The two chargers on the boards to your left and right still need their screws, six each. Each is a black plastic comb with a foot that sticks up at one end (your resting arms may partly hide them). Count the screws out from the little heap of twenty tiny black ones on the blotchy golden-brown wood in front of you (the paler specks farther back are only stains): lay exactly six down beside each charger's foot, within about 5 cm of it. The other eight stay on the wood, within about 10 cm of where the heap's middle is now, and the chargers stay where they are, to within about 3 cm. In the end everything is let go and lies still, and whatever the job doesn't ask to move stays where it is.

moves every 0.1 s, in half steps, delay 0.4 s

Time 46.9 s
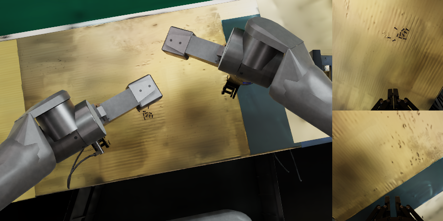C580 R523732307500600509544492589010e583642253 L456734279499599512544511411001e411621226

R326532445494554515500e365554469 L414514438498536512500e441504436
R370528452492540511500e393534473 L447516451497522504500
R424518466495518507500 L465512464498516502500
R476508496500508502500 L482504485500508502500
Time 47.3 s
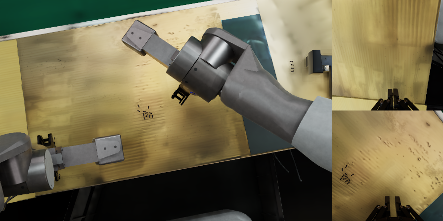C580 R504734306496599512564493577010e570645254 L438735268494599514512515402001e402612219

R491504495 L495502491e490510486
R496502497 L503500496e492512489
L503504494
L501504494
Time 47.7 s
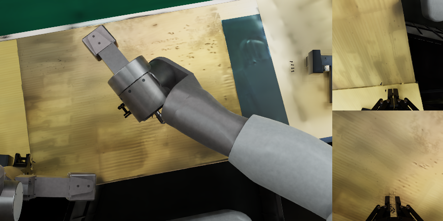C580 R483738299492599511580500560010e552650251 L427737261492599515495515401001e395612211

R496500497 L501504494
L503502496
hold
hold
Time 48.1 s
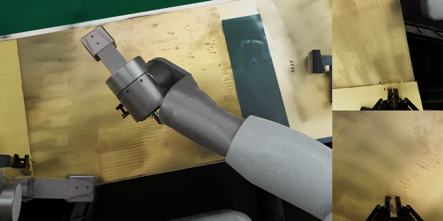C580 R482738299492599511580500559010e552651250 L426737260492599515495515401001e394613209

hold
hold
R500510498 L494506501
R501520496 L488514502
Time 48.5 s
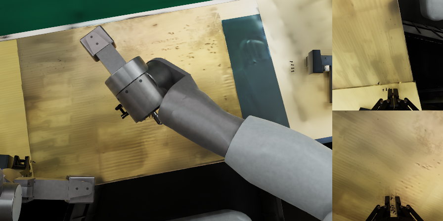C580 R482738299492599511580500559010e551651250 L427738260492599515495514401001e394614209

R503520496 L488512500
R502516498 L494508499e485530479
R502510502500500500495e495486507 L498502500500500500514e482532473
R502510500500500500495e497484508 L503500496500498498509
R500500500 L500500500
R500500500500500500508 L500500500
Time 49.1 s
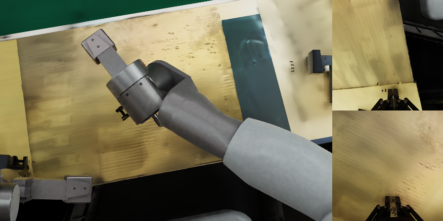C580 R482741298491599510580501559009e551651250 L425739260492599515494515401001e393615209

R497494495500500502508
R502494498500500500506
R502496502
R501496504500500500505
